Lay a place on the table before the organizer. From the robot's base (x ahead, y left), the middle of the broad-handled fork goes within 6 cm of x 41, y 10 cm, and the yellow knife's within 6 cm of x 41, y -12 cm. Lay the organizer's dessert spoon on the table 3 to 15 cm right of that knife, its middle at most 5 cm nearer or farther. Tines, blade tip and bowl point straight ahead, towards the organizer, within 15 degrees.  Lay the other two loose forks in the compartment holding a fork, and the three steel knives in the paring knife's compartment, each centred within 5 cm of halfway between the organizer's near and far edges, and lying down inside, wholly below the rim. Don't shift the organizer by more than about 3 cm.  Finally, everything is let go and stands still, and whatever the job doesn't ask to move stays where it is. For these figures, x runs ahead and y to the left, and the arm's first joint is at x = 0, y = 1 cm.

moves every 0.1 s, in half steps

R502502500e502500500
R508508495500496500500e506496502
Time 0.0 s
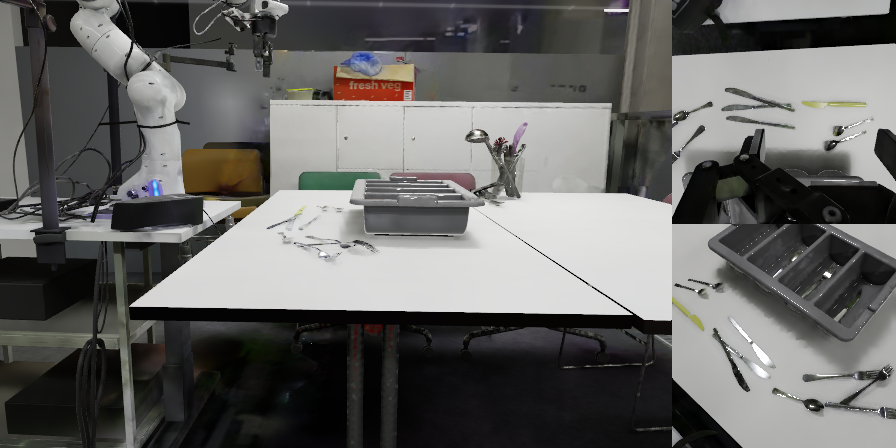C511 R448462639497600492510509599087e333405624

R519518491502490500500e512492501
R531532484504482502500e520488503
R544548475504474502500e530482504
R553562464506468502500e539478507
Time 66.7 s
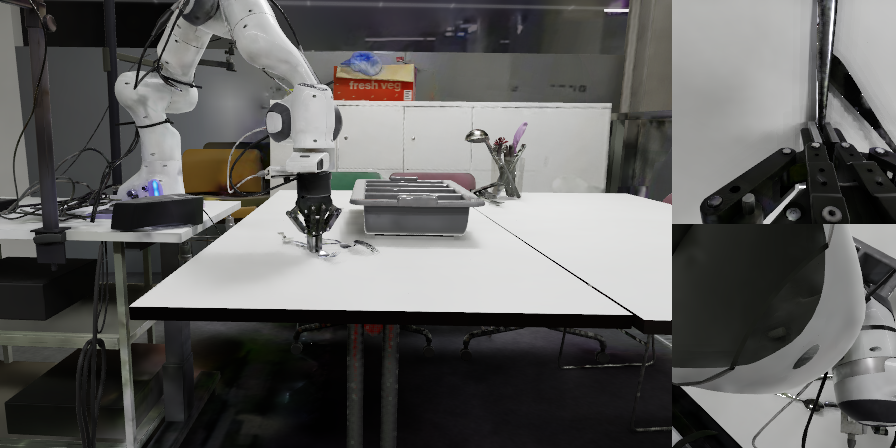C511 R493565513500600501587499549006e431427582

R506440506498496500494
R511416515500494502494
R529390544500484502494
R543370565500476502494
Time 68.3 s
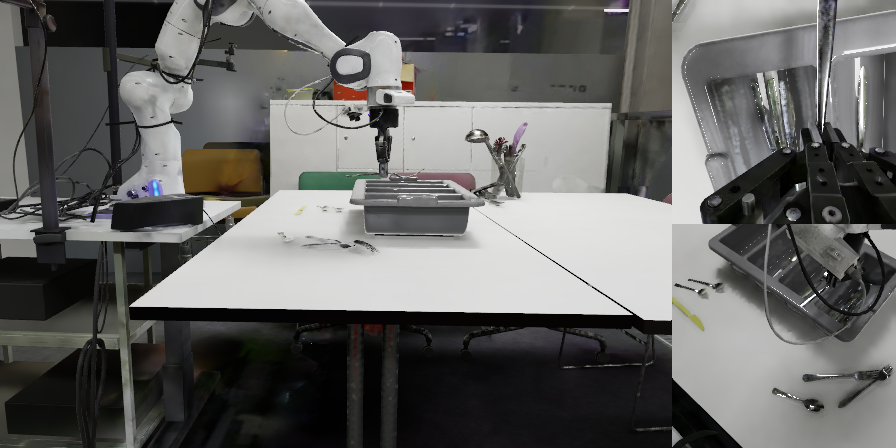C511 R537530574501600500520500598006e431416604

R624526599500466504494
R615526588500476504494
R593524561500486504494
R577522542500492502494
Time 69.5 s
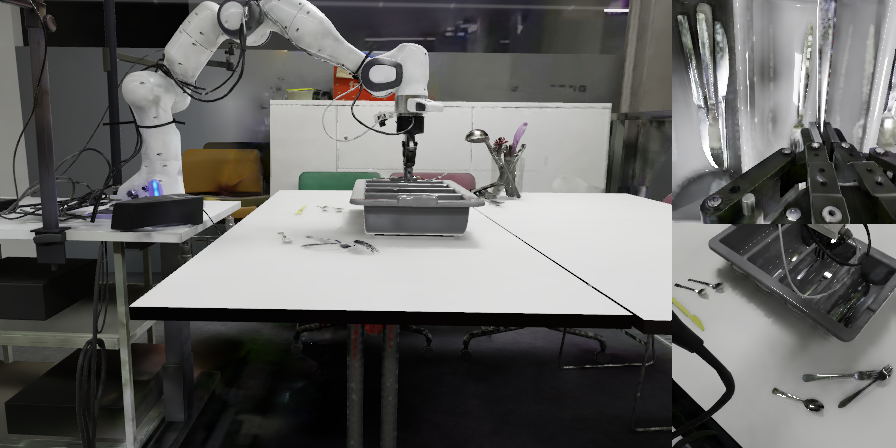C511 R555534591499600500505500600006e442429608

R514498495
R508494497
R504492502
R498494504
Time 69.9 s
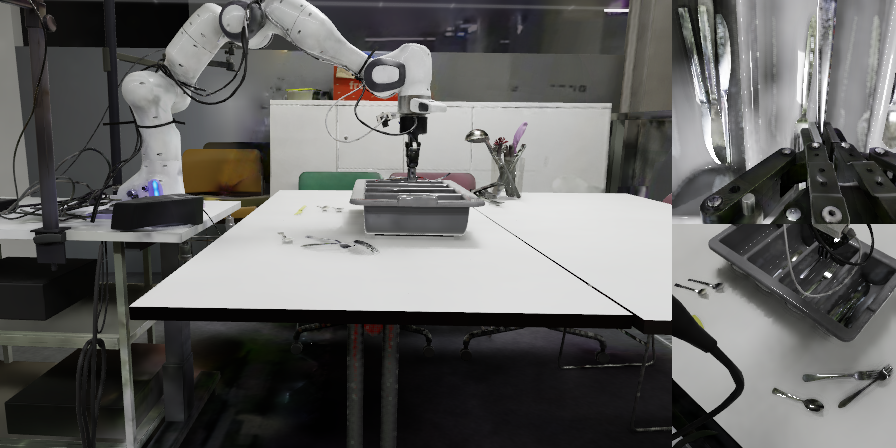C511 R556534590500600500506500600006e443431607

R496496504
R494498502
R494500500
R494500500
R494500500
R494500500
R494500500
R494500500
R494500500
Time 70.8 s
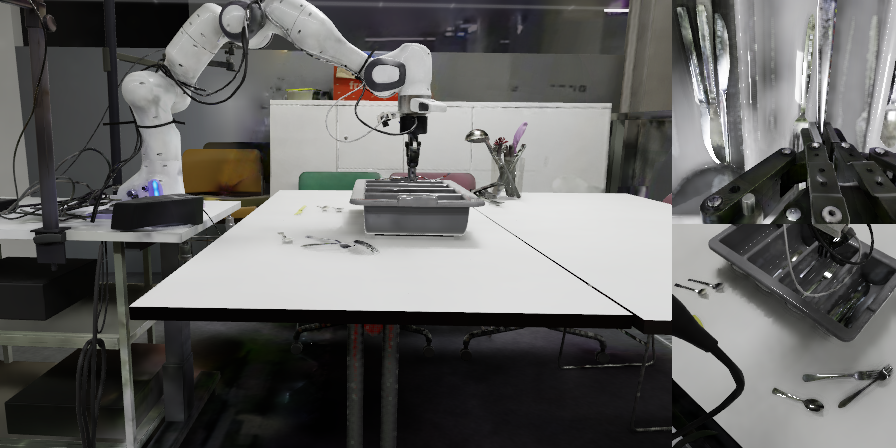C511 R556534590500600500506500600006e443431607

R494498500
R496498500
R498496500
R498496500
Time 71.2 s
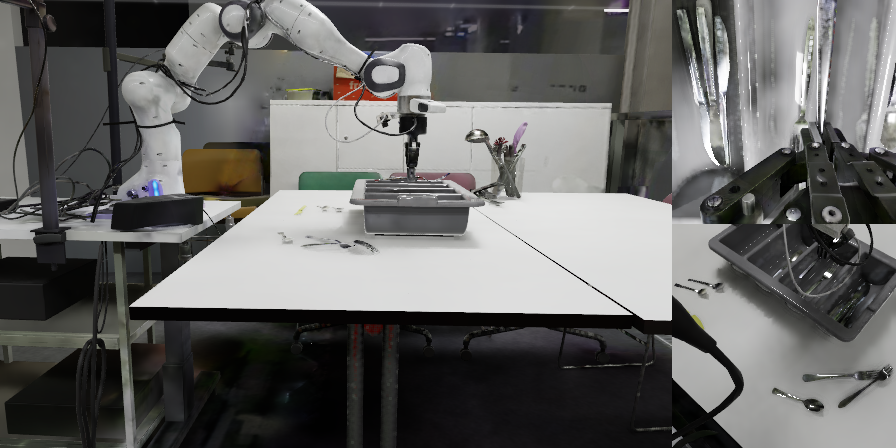C511 R556534590500600500506500600006e443430607

R500496500
hold
hold
hold
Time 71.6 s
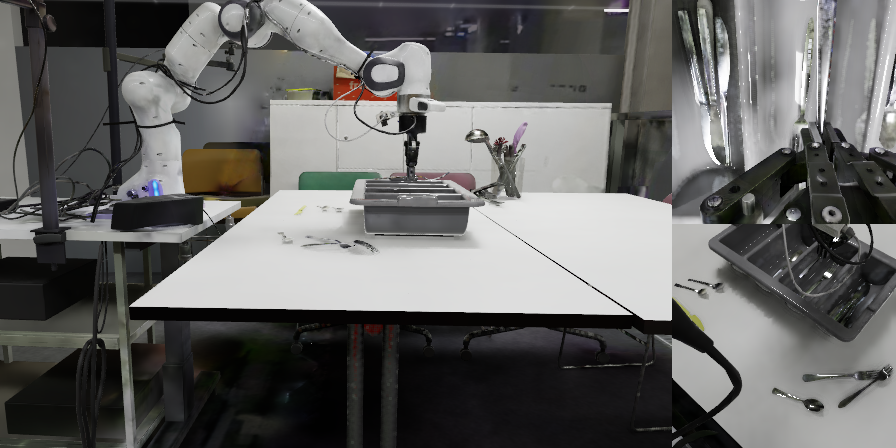C511 R556534590500600500506500600006e443430607

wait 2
R502522500
R502542502
R504578502
R508610499
R512620499
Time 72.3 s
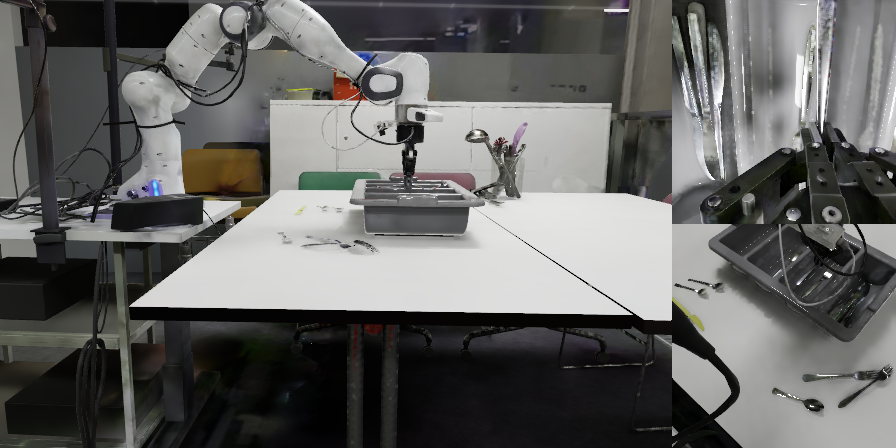C511 R554542591499600500506500600006e444432607

R514618499
R518592499
R520568499
R522538496
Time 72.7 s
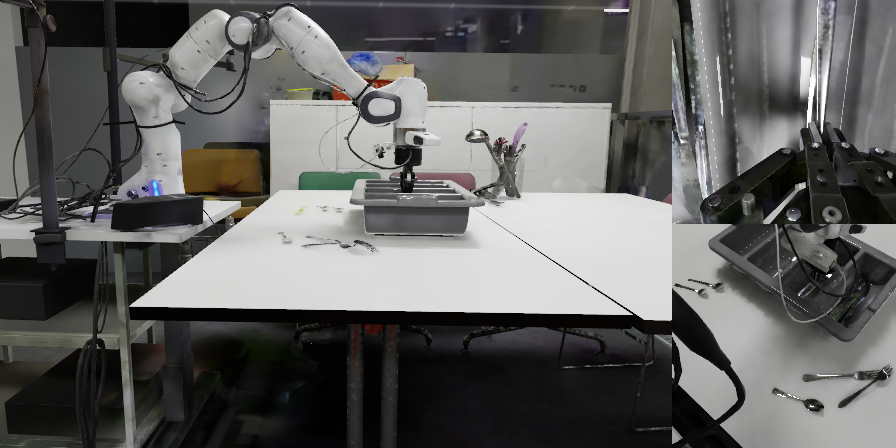C511 R553556591498600501506499600006e447438607

R522520496
R524510496
R524508496
R522508496
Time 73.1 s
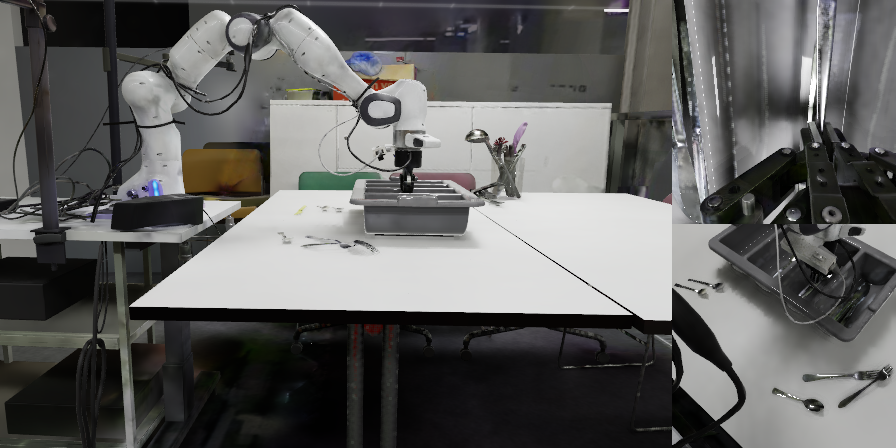C511 R553556591499600501506499600006e448439606

R522508496
R520508497
R516510497
R512508499
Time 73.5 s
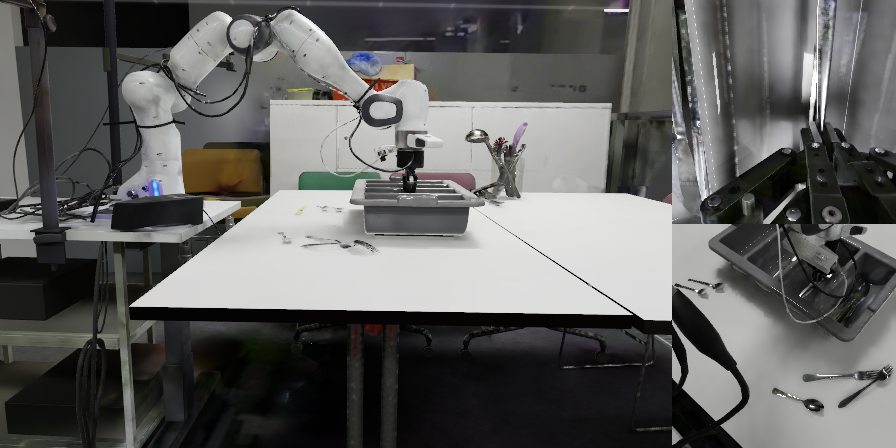C511 R555557591500600500506500600006e448440606

R506506500
hold
hold
R498496502
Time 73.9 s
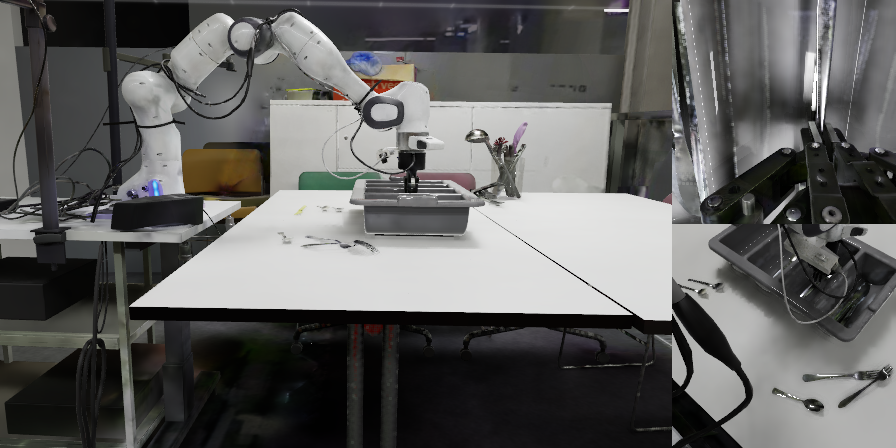C511 R556558590500600500506500600006e449441606

R498496502
R496496502
R496498500
R496498500
R496498500
R496498500
R496498500
R496498500500500502516
R496498500500500502516
R496498500500500502515
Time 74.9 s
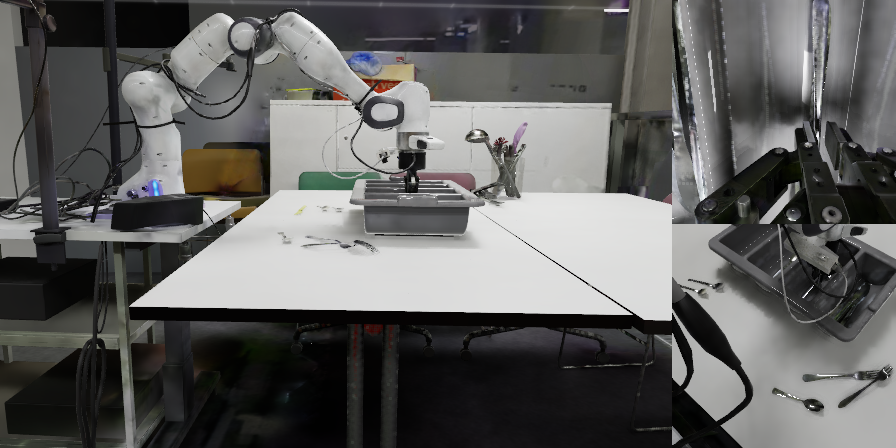C511 R556558591500600500506500600018e449441606

R496498500500500502507
R496498500
R496498500
R496498500
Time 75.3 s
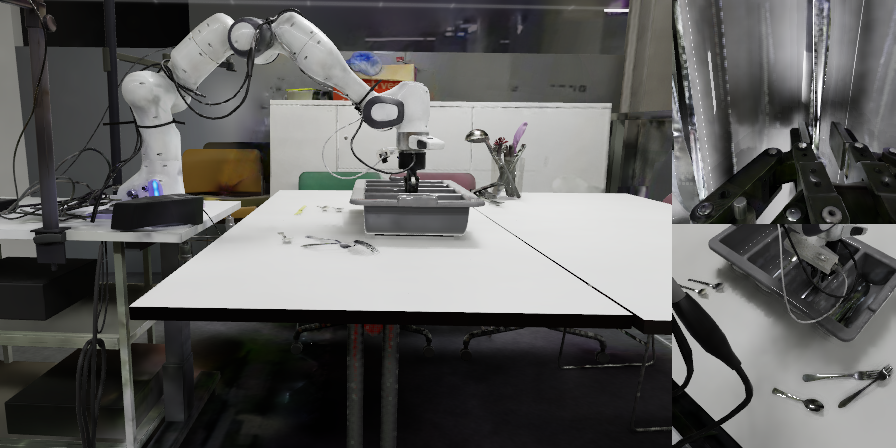C511 R556558591500600500506500600022e449441606

R496498500
R496498500
hold
hold
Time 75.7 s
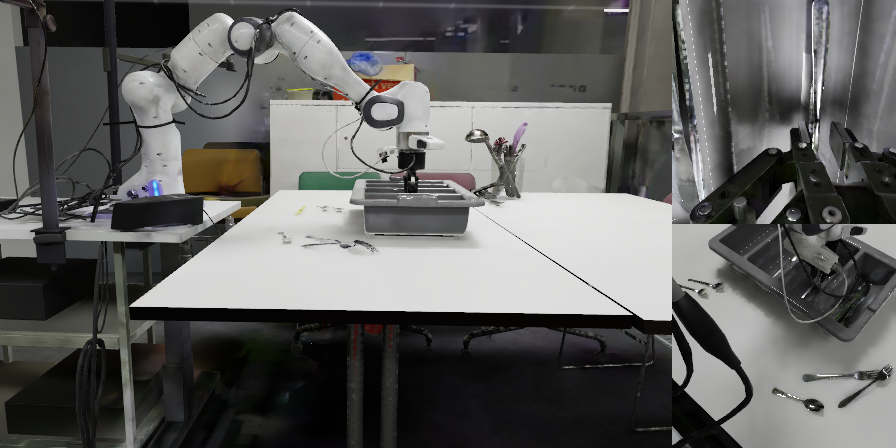C511 R556558591500600500506500600022e449441606

R500476500
R500452498
R500406498
R498370496
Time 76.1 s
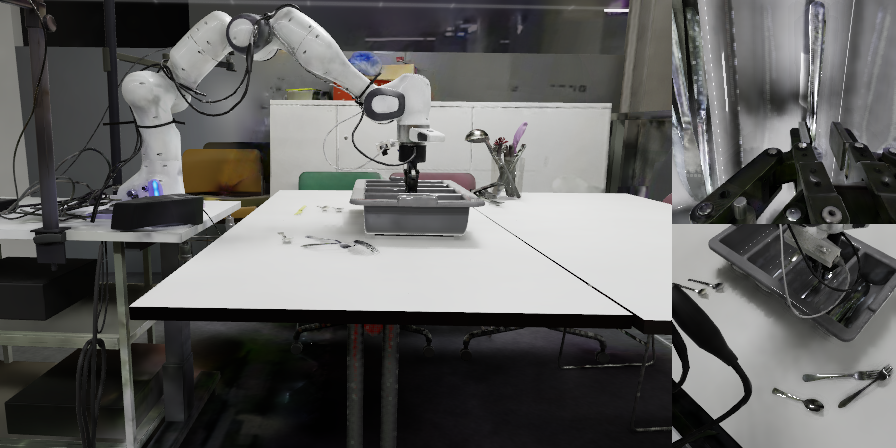C511 R556551591499600500506500600022e447438606

R480362477500504500500
R463370457
R430412417500510500500
R401452385502512500500
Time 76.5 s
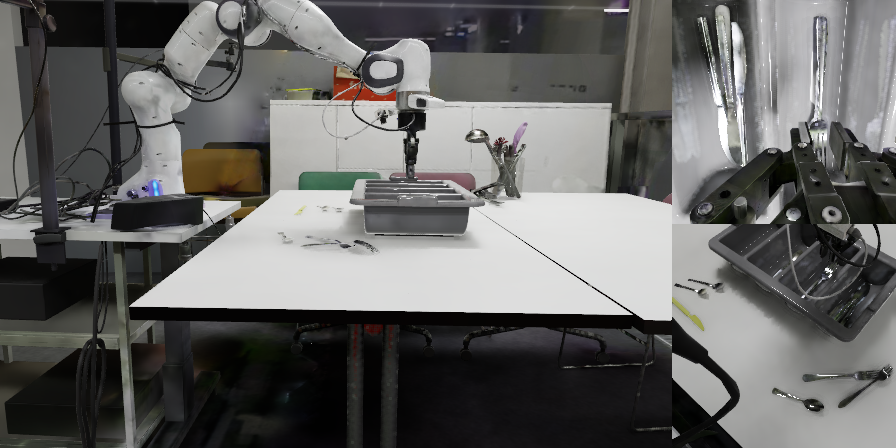C511 R553531583499600498510502600022e441428606

R380486364504514500500
R371502359504514498500
R374508363506516496500
R378506371506516494500
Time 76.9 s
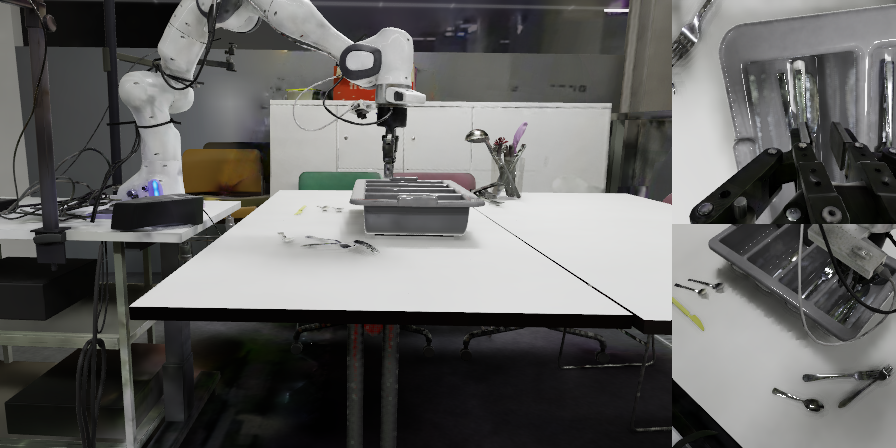C511 R535530560496600498520503598022e433420600

R382504374505516492500
R386502374503516490500
R388512374503514490500
R392522374503514490500
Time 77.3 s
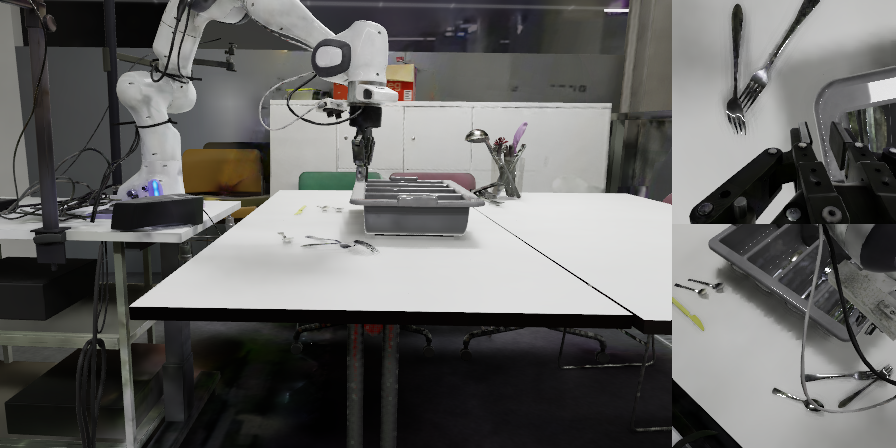C511 R517530538496600499530503595022e426415594

R406534389503510490500
R419544402503508490500
R445542428503502490500
R464536447501500490500
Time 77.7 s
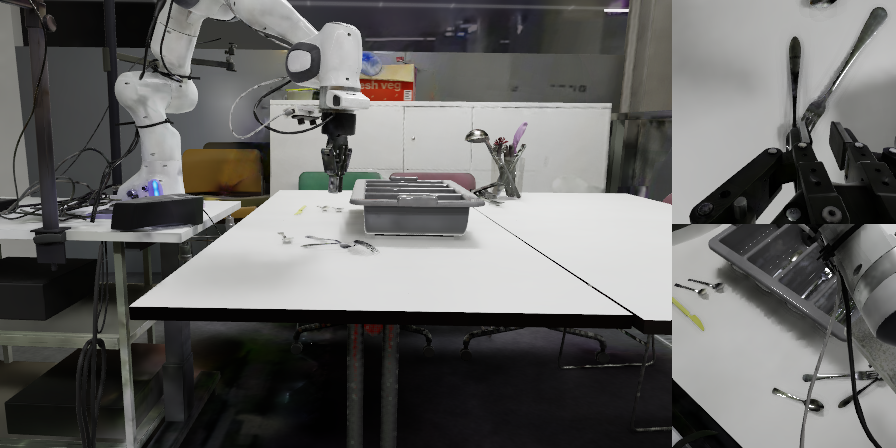C511 R503535523496600500536502593022e422415589

R488526471501498490500
R505520486501496490500
R512516495501496490500
R516514495501496490500
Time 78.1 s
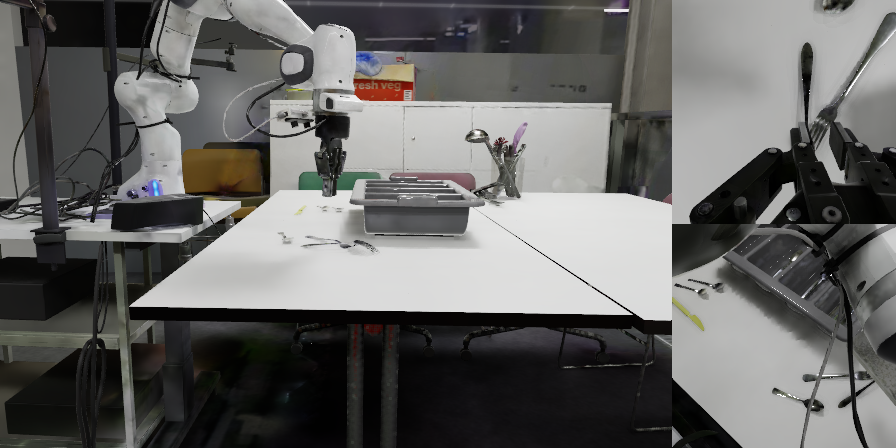C511 R501536521496600500536501593022e422415588

R514514495501496492500
R514514495501496492500
R512514495499496492500
R508510495
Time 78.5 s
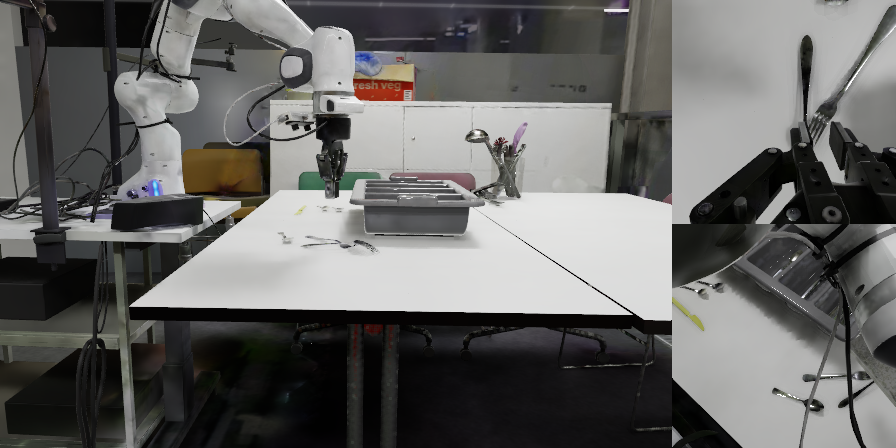C511 R502537520499600500535500594022e422415588

R504506498
hold
hold
R500496502
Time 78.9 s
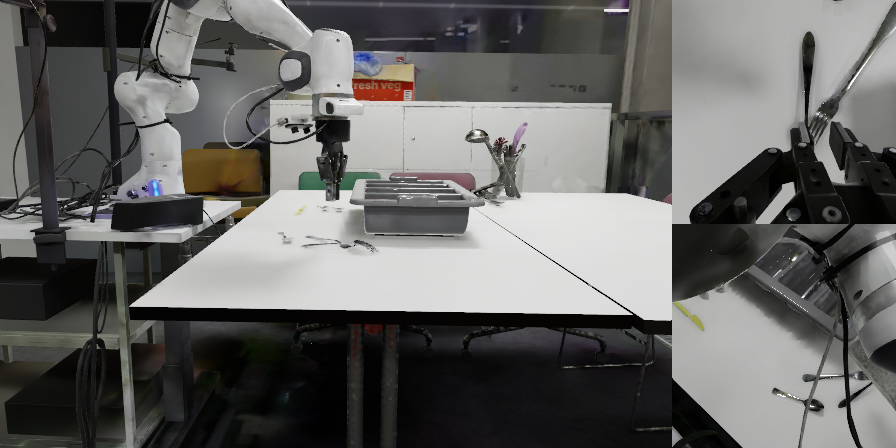C511 R503538520500600500534500594022e422416587

R500496502
hold
hold
R498496500
R498496500
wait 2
R502516500
R504538500
R510576499
R514612497
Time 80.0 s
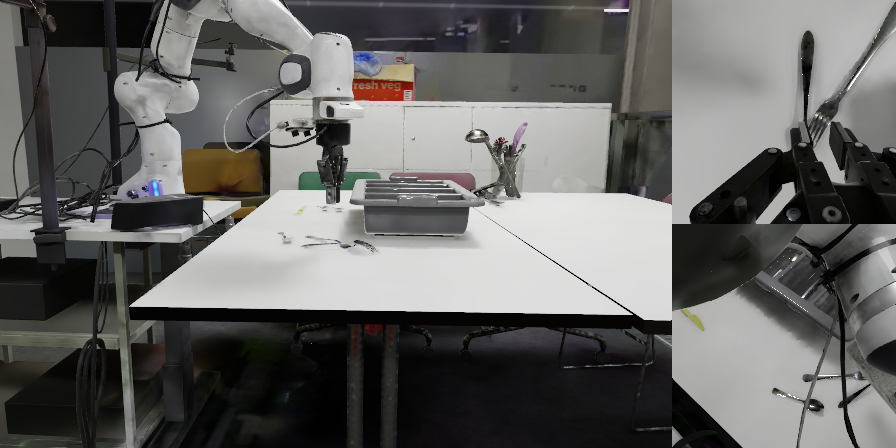C511 R503541521501600500534500594022e423417587

R514628495
R514632493
R513606491
R515580489
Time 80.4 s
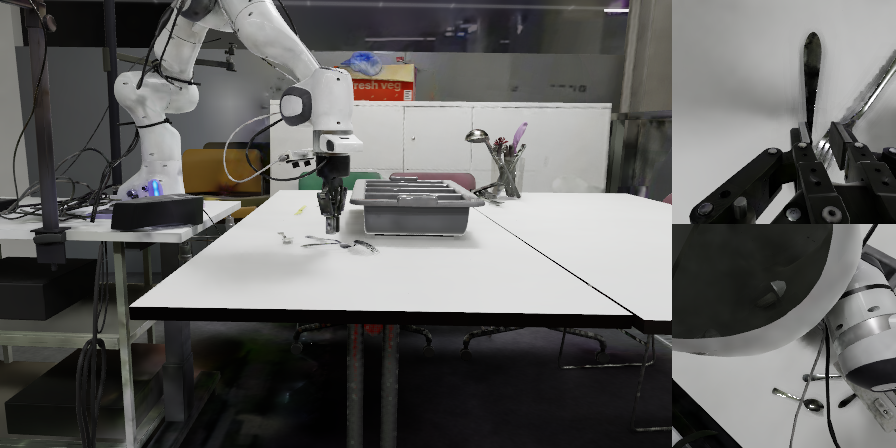C511 R503558521500600500534500594022e429424583

R517554487
R517540487
R515526489
R515520489
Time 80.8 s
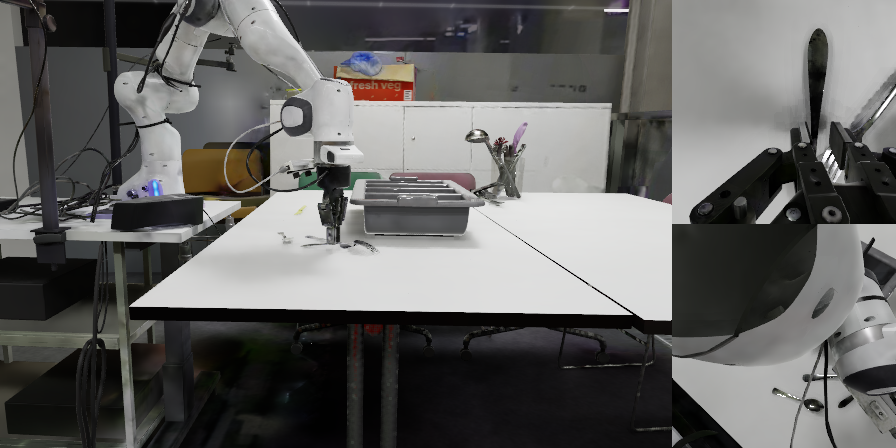C511 R503563521500600500534500594022e430427582

R513516491
R513514491
R513514491
R511514491
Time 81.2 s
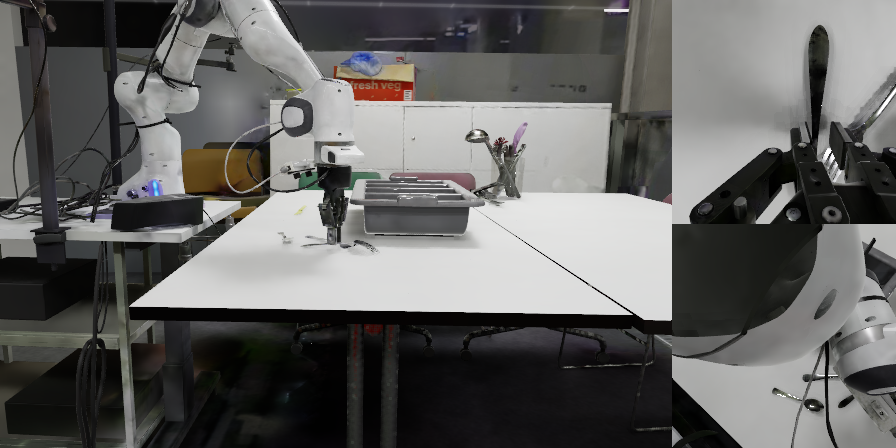C511 R504563521500600500534500594022e431427581

R510514493
R508512495
R504508498
hold
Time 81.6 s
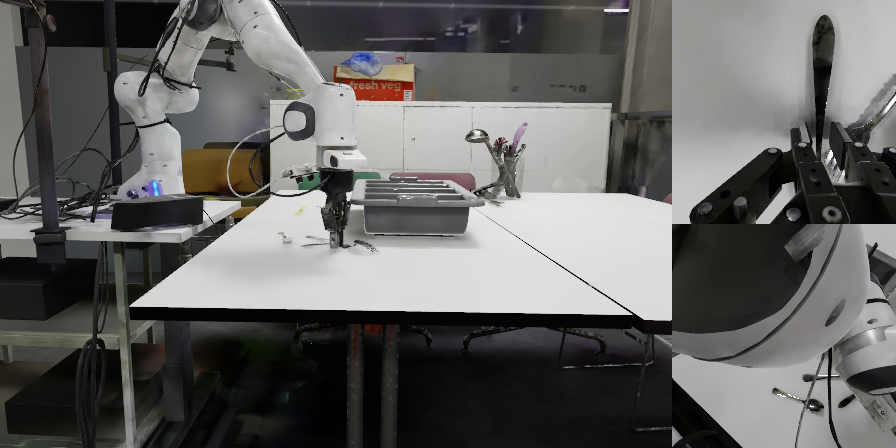C511 R505565520500600500534500594022e432429581

hold
R498496500
R498494502
R496496502
R496496502
R496496502
R496496502
R496496502
R496496502
R496496502502500502478
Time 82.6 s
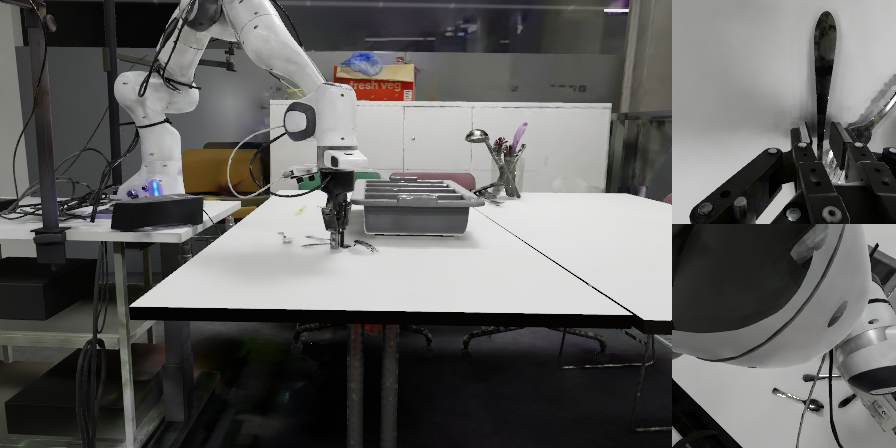C511 R505565519500600500534500594021e432430580

R496496504502500502478
R496496504502500502480
R498496502500500500490
R498496502500500500494
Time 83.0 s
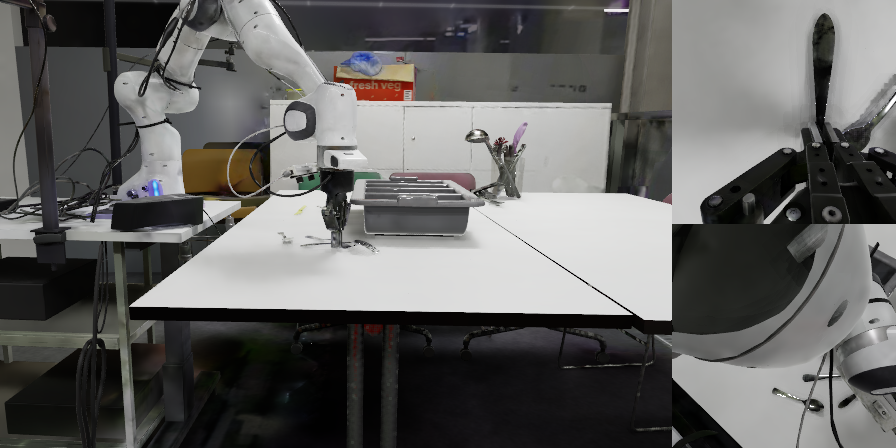C511 R505565520500600500534500594005e432430580

R498498502500500500494
R498500502500500500494
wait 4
R498486502
R498470502
R505438512
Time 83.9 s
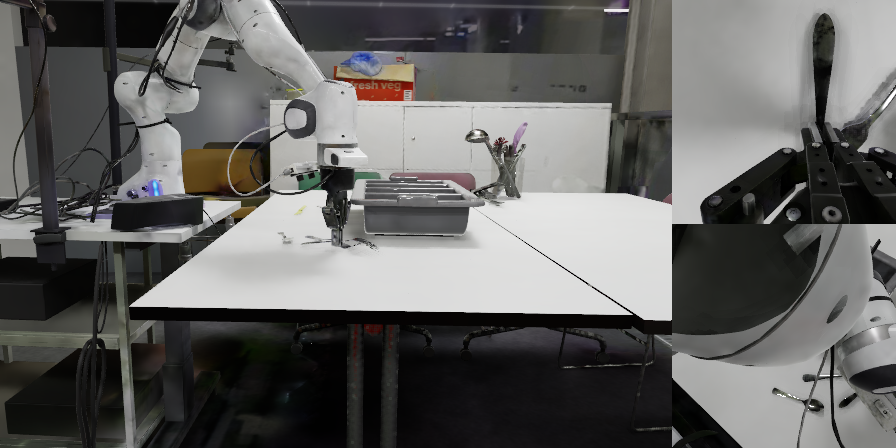C511 R505563520500600500534500594005e431428581

R512410521
R525378546500494500494
R537356567498490502494
R551354591498488502494
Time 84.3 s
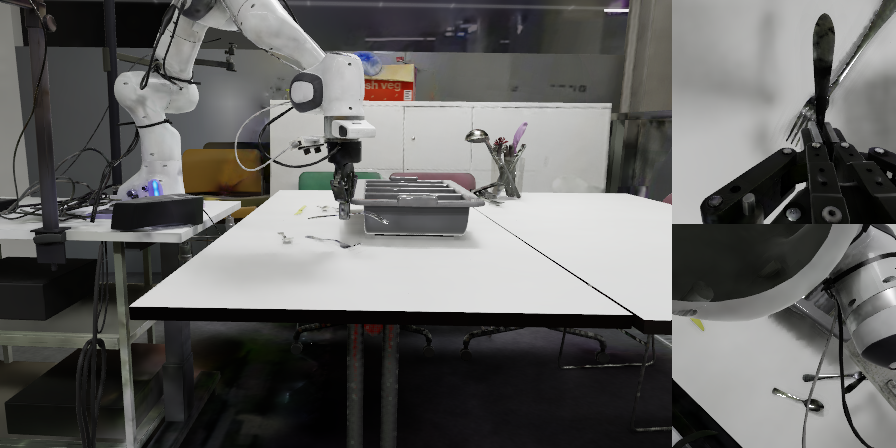C511 R511546525501600502531497595005e427421586

R558358604496486502494
R567388615494484504494
R573414621492484505494
R583454626492484505494
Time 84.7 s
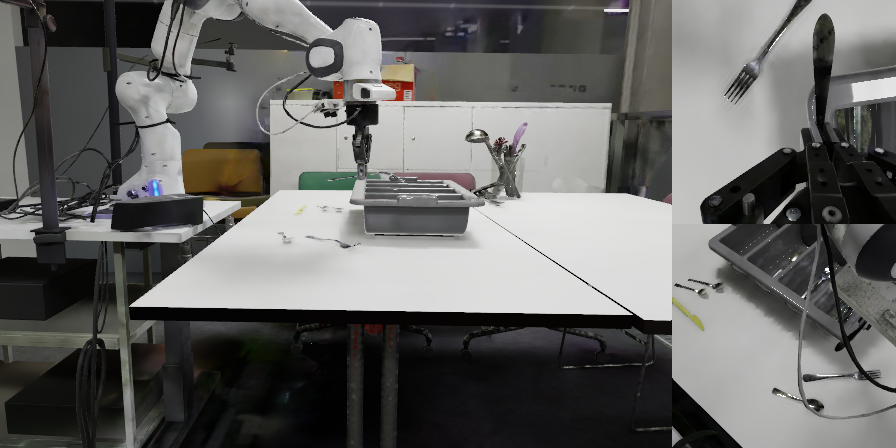C511 R521528545502600503521496598005e424414595

R594482627492486505494
R602510627492486505494
R609528624492486505494
R615540620492488503494
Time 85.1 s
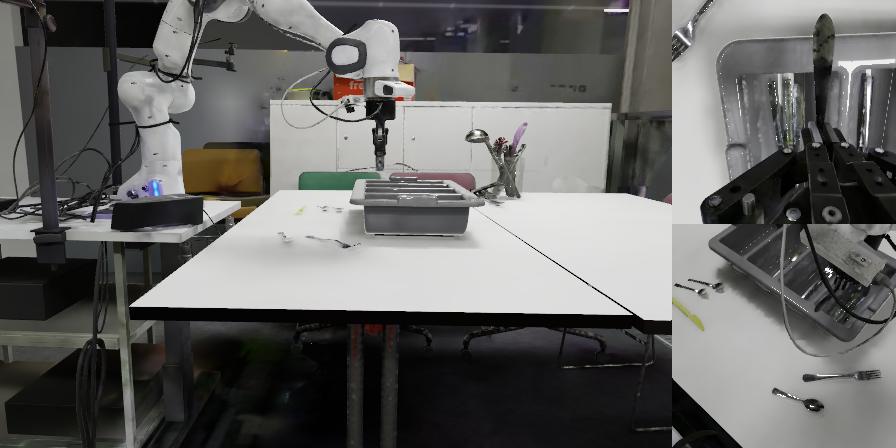C511 R534526568501600504510496599005e428415601

R619548618492490503494
R614546602492494503494
R607542590492498503494
R589536564492502503494
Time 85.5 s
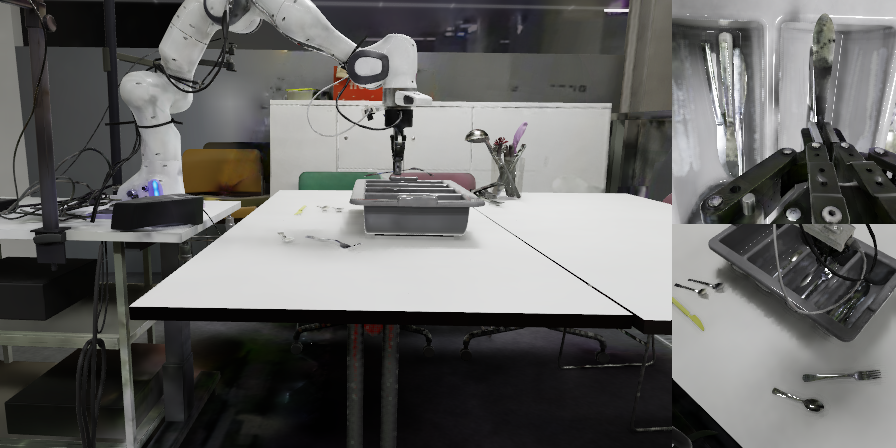C511 R547530587500600504504496600005e436422605

R573530543490504503494
R553524514490506501494
R538518497490506501494
R527516488492506501494
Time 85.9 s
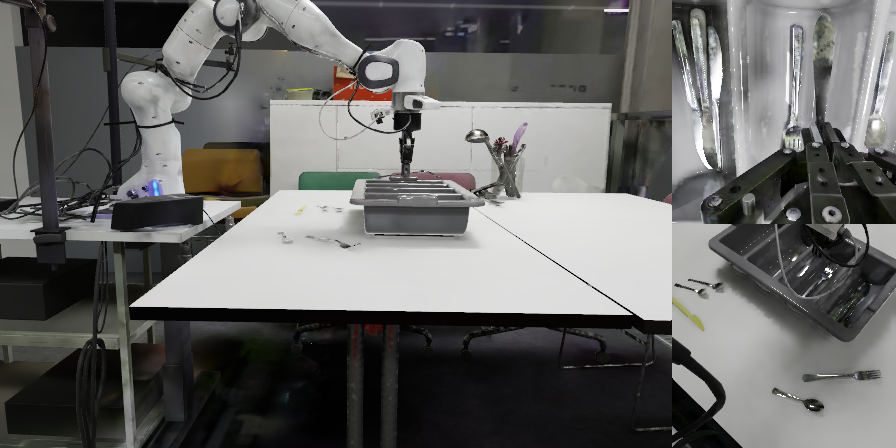C511 R553532593500600504504496600005e440426607

R521512484492506501494
R517512485492506501494
R517514487492506503494
R513514489492504503494
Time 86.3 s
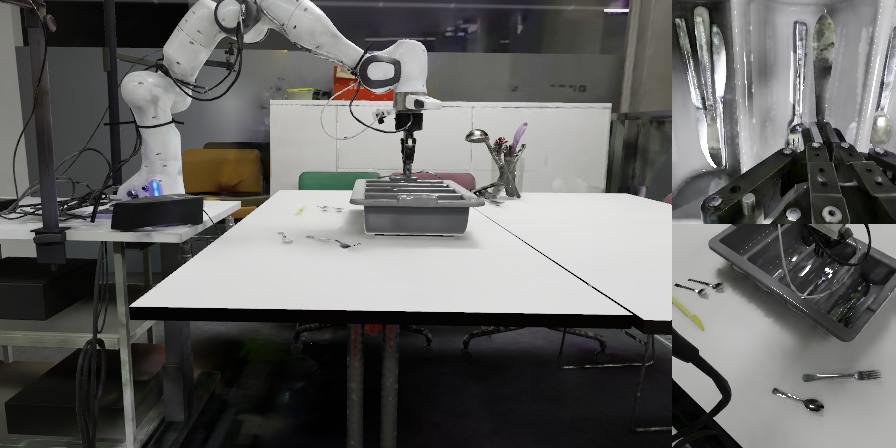C511 R554532591500600502506498600005e441427607

R512512493
R508508497
R504502500
hold
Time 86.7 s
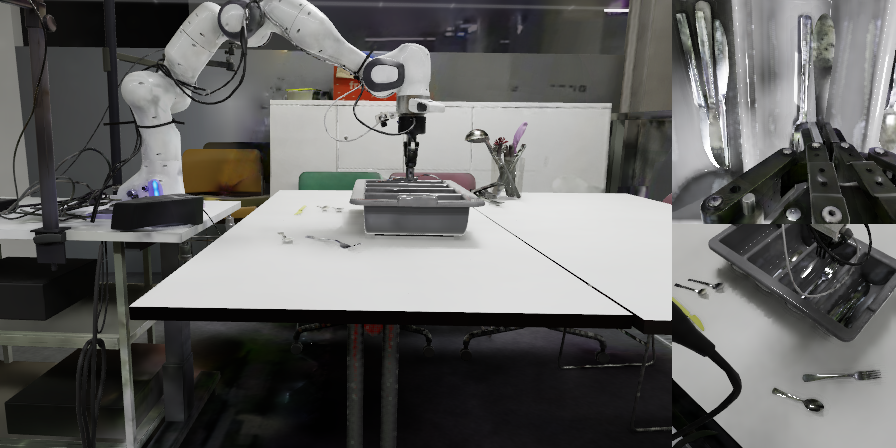C511 R555534591499600500506500600005e443430607

R498494500
R496494498
R496496500
R494498500
R494498500
R494498502
R494498502
R494498502
R494518502
R494540502
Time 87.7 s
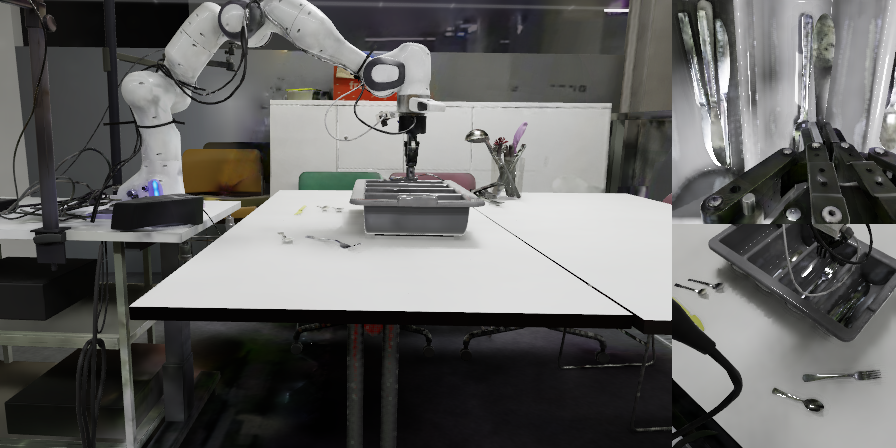C511 R555534591499600500506500600005e443430607

R494578502
R500610502
R508622499
R512622499
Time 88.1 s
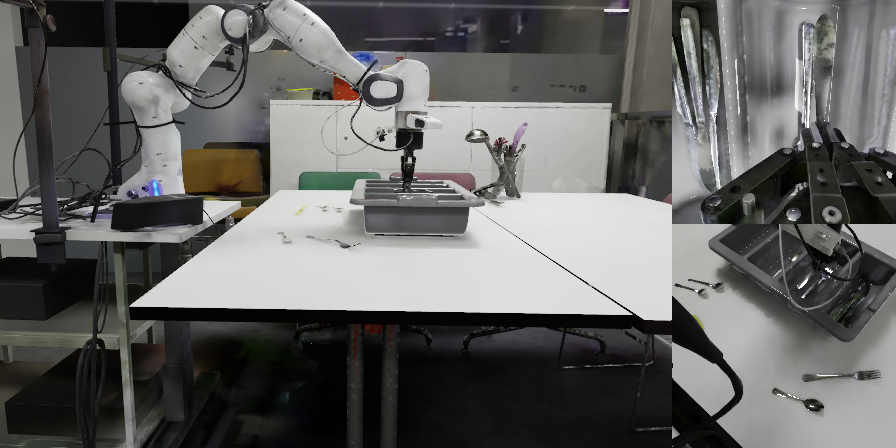C511 R553547591497600500506500600005e445434606

R514596497500500494495
R516570497499500492495
R518538497499500492494
R518518497499500492494
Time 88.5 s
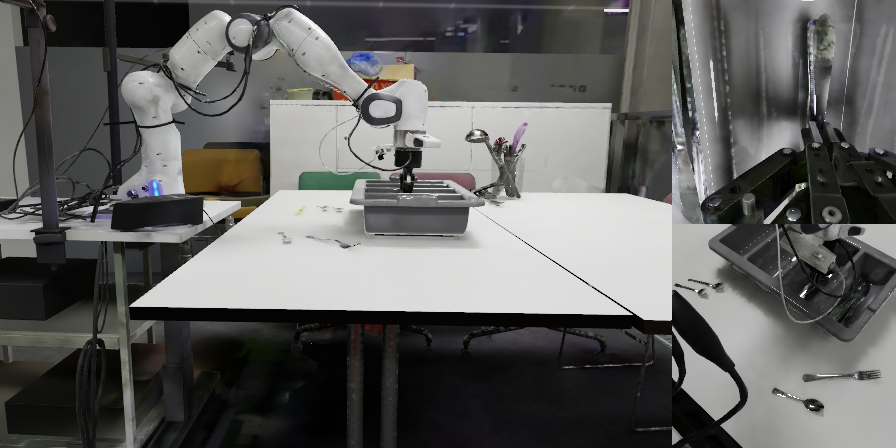C511 R553557591497600501506500600005e448439606

R516508497500500494494
R516506497
R516506497
R516506497
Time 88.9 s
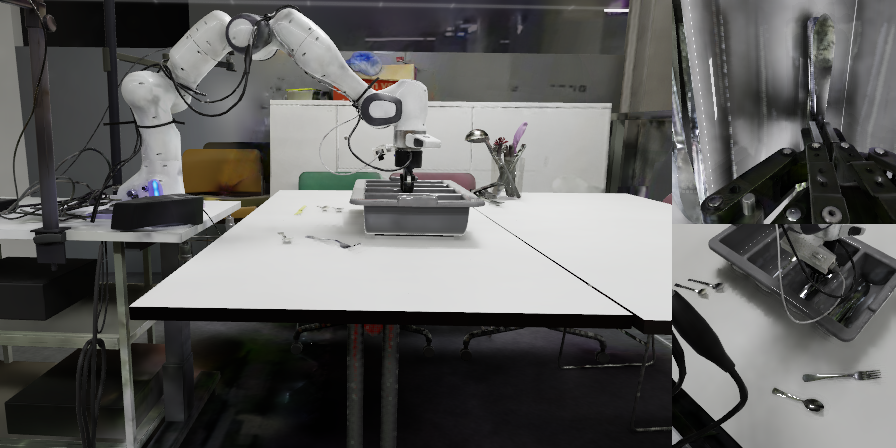C511 R553557591498600501506500600005e448439606

R514508497
R510508497
R506508498
R504506498
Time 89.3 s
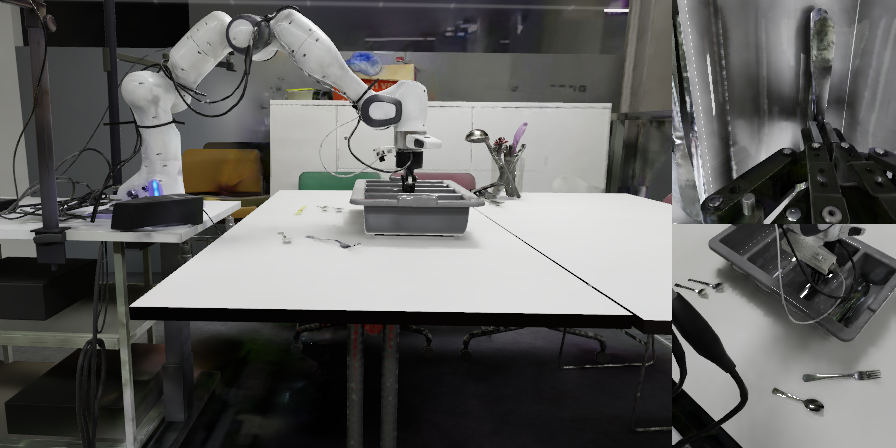C511 R554557591500600500506500600005e448439606

R504504498
hold
hold
hold
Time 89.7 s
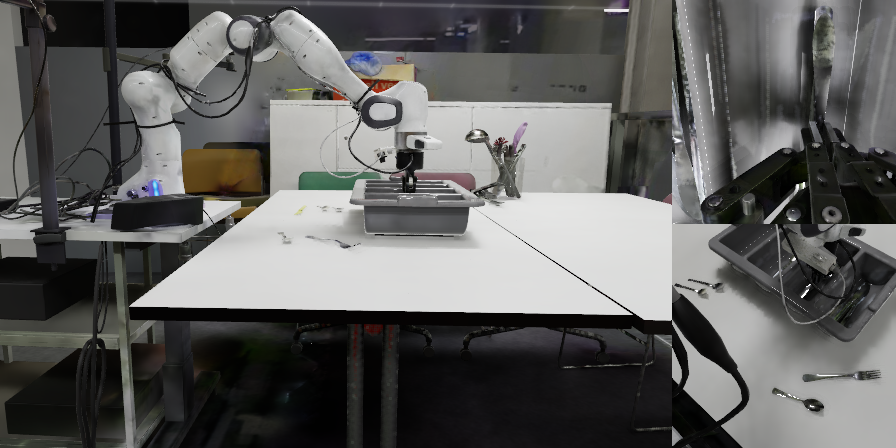C511 R555558591500600500506500600005e448440606

hold
hold
hold
R498500500500500500517
R498500500500500500517
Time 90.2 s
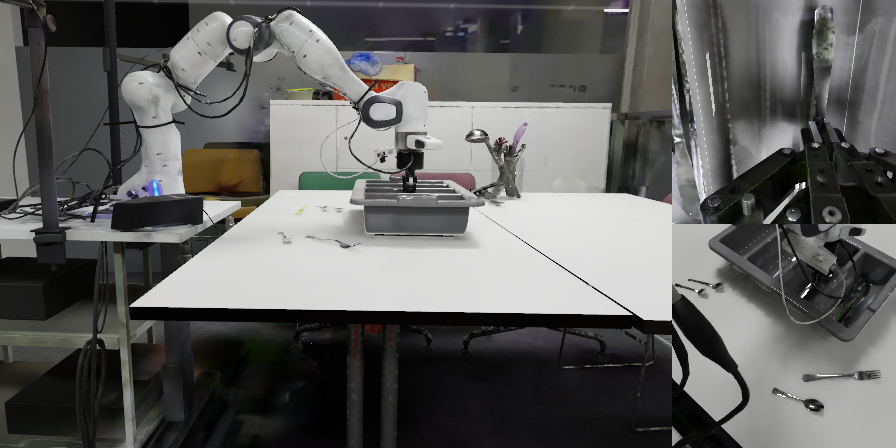C511 R555558591500600500506500600010e448440606

R498500500500500500516
R498498500500500500507
hold
hold
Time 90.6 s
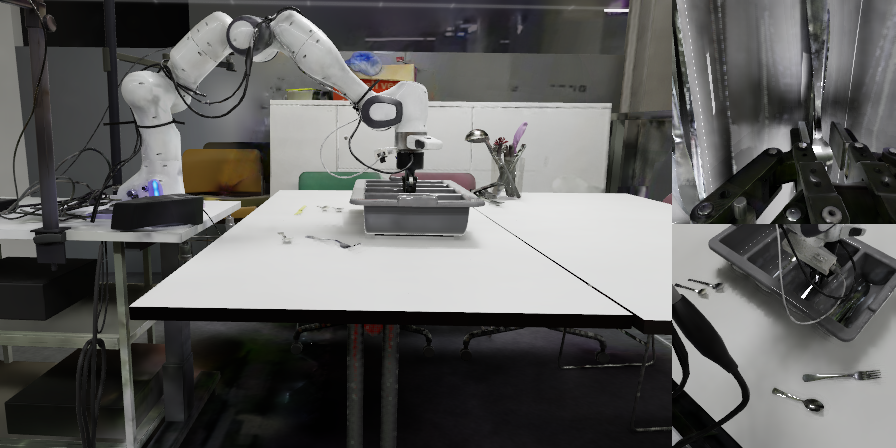C511 R555558591500600500506500600022e448440606

hold
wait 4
R498474500
R498448500
R496400502
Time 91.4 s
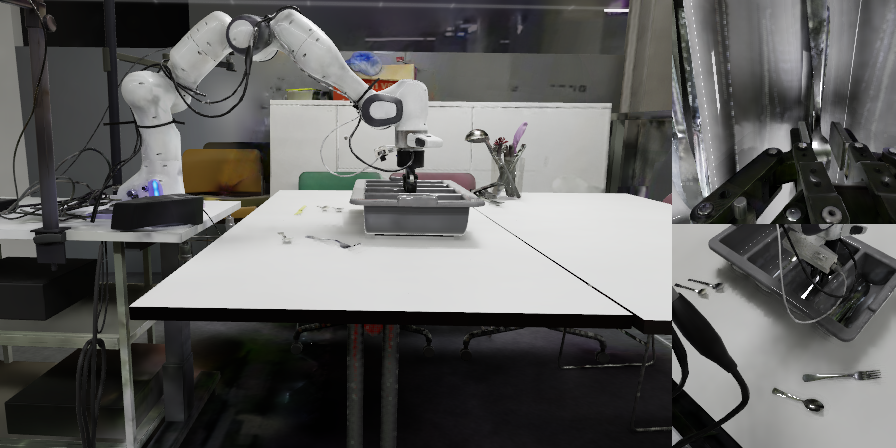C511 R556555590501600500506500600022e448438606

R490360505
R462352527500510504500
R435360549502520506500
R392402586502540506500
